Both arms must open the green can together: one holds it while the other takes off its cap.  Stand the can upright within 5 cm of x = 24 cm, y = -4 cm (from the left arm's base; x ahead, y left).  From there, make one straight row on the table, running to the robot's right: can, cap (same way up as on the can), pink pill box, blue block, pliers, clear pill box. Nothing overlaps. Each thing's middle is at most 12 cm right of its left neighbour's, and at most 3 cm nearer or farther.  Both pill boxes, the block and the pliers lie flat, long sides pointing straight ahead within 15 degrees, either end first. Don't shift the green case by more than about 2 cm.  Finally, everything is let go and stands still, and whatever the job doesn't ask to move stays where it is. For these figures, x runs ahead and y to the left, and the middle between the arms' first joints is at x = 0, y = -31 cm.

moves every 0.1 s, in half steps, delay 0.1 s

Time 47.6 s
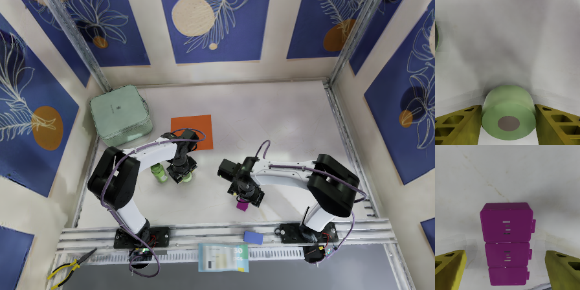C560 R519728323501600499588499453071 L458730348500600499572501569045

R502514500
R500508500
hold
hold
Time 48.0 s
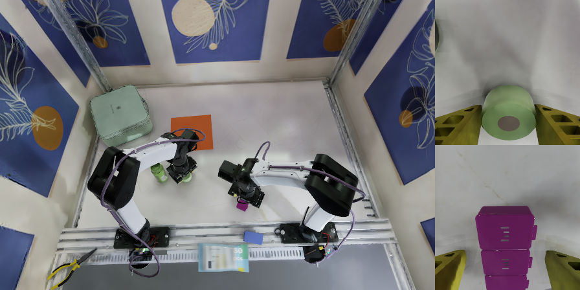C560 R519730323501600499589499454071 L458730348500600499572501569045

hold
hold
R502498500500500500460 L500500500500500500526
R502498500500500500460 L500500500500500500526
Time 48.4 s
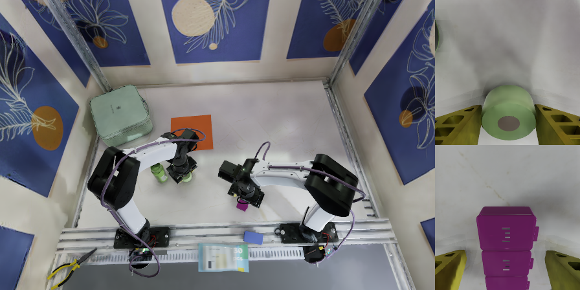C560 R519730323501600499589499455053 L458730348500600499572501569046

R502498500500500500460 L500500500500500500523
R500498500500500500460
R500498500500500500460
R500498500500500500460
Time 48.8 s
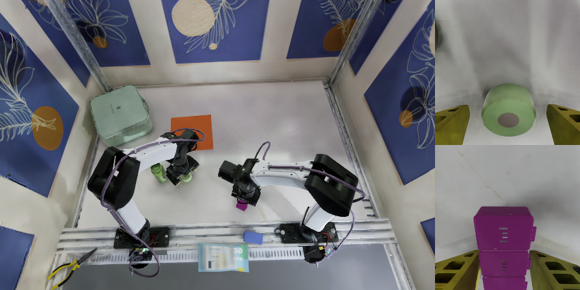C560 R519730323501600499589499455041 L458730348500600499572501569070

hold
R492470505500498500490 L498458500500500500490
R485444509500496500490 L496414500500500500491
R467436521500490500490 L488390503502498500495
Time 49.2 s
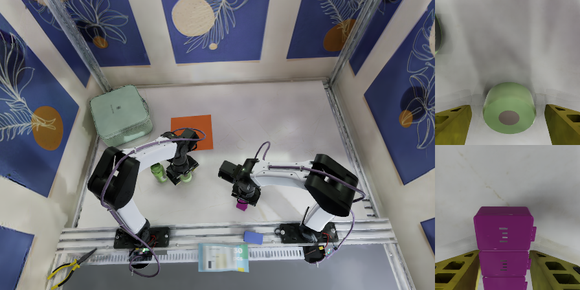C560 R519729323501600499589498455041 L459727349499600498572502569061

R454440528500486502490 L478384498504494500500
R456456527498482498490 L467390488502494502500
R462474525495480492490 L447404488498488504500
R460480525495480492490 L433414491500484506500
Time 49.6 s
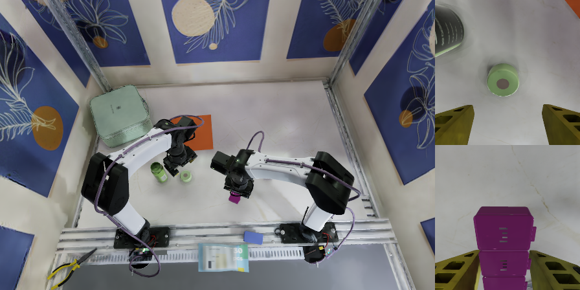C560 R510721328498600501592502462041 L458711351501600500571499571061

R456480527498478494490 L425420494500482506500
R452482528498478496490 L413436491502480506500
R452488530498478496490 L403450493507478508500
R452492530498478496490 L399464490507476508500
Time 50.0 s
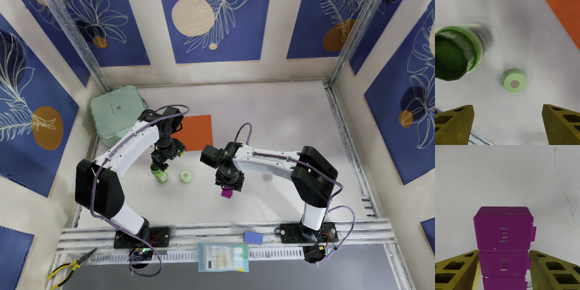C560 R502719333499600501596501471041 L447702352500600499560501580061

R452494530498478496490 L399474486507476510500
R452494530498478496490 L398484480505478510500
R450494530498478496490 L396492474505478512500
R450498530498478494490 L397498466503478512500
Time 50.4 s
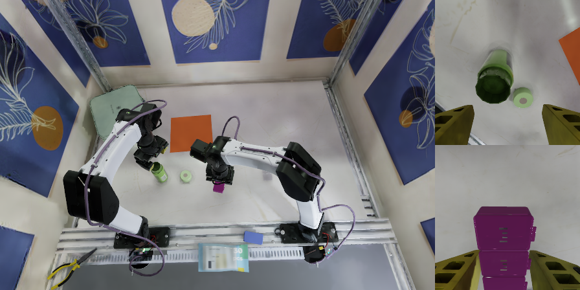C560 R493719339499600501598502481041 L432698351498600501547500589061

R452502530498478494490 L399500462503478512500
R454504530498478494490 L403502459503478512500
R456508527498478494490 L404506455503478512500
R456512527498478494490 L406508453505478512500
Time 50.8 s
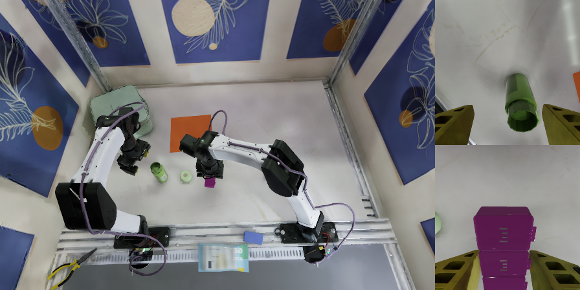C560 R484720344499600501600501492041 L417699347495600501532501595061

R456514527498478494490 L408510453505478512500
R471532518498482494490 L410510455507478514500
R485546511498488494490 L413510459507480514500
R498544502496492494490 L414510456507480515500
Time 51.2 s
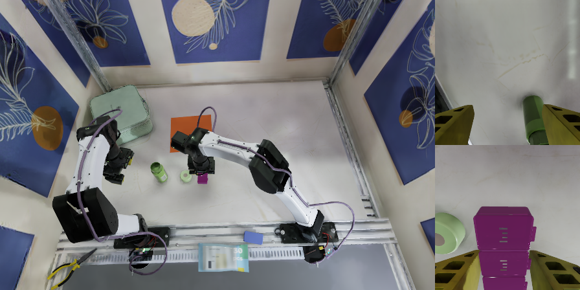C560 R478723348500600500600500500041 L404701338493600498516503599061

R496538502 L412510455509480515500
R494534504 L414510450507480515500
R494530502 L418510446507480517500
R494530502 L422510446507480517500
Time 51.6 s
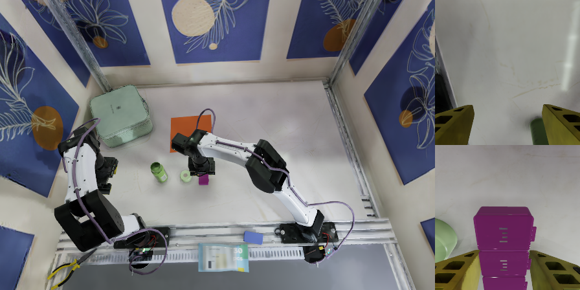C560 R478726348501600499600499502041 L392702330491600497499503600061

R496528502 L423510442505482518500
R496526502 L425510438506480520500
R496524500 L427510435504480520500
R496520500 L431510433504482520500
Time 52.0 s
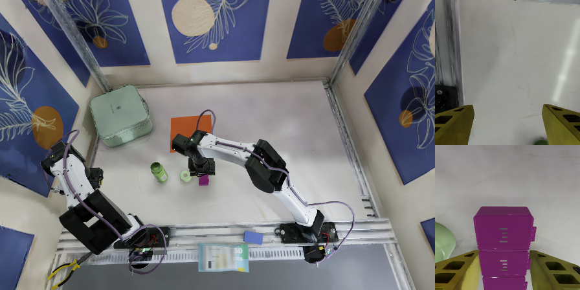C560 R478727348501600499600499502041 L384704321489599496485503599061

R496520500 L432508429502482520500
R496520500 L436510427500482520500
R496518500 L440510424500480520500
R498510500 L444510420496480524500
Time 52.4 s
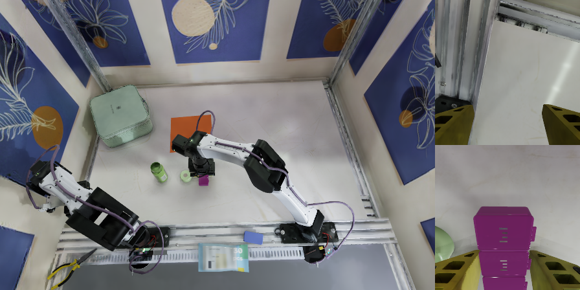C560 R478729348501600499600499502041 L375706308487599493468502595061

L445508416494480529500
L447508414492482533500
L451506411490480533500
L453506409488480531500
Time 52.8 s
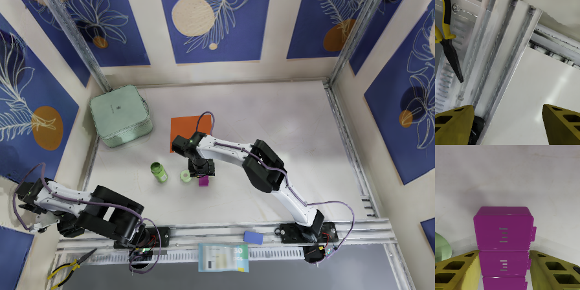C560 R478730348501600499600499502041 L370709294483598489454502589061

L453504407488480529500
L461504405490478525500
L466504402492478521500
L473504408491480517500
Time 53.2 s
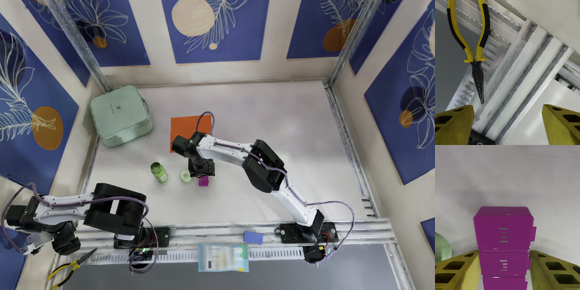C560 R478730348501600499600499502041 L367710280480597483441501580061

L475502434491488515500
L480506445495494510500
L482508451497494508500
L484508449497492508500
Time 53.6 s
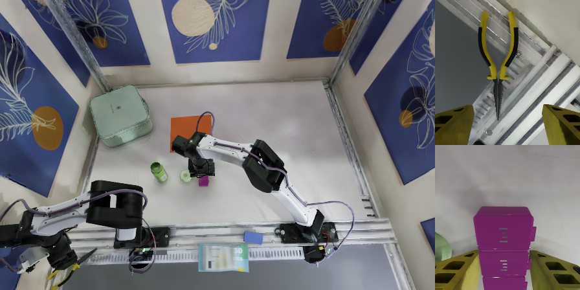C560 R478730348501600499600499502041 L367711270481596480433502574061

L483506459497494508500
L479502467499496510500
L478500472499498512500
L478496472499498512500
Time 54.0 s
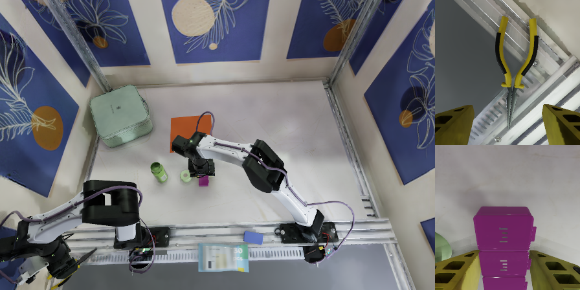C560 R478730348501600499600499502041 L368712266484597480430503571061

L476494472497498512500
L474494472497498512500
L472492472495498514500
L470488476495500514500
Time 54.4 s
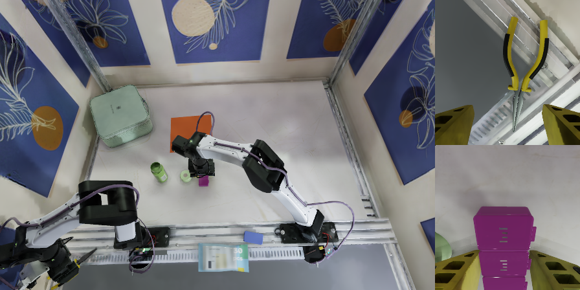C560 R478730348501600499600499502041 L369714263486597481428504569061

L468486480495500516500
L469486484495502516500
L471488486495502516500
L471488486495502514500
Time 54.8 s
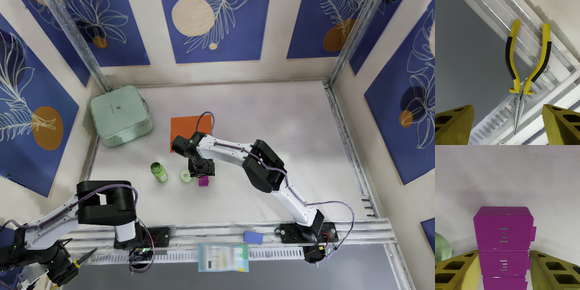C560 R478730348501600499600499502041 L368713263486597481428503569061

L473488486495502514500
L475488488495502514500
L481490489497500510500
L488492495497500508500
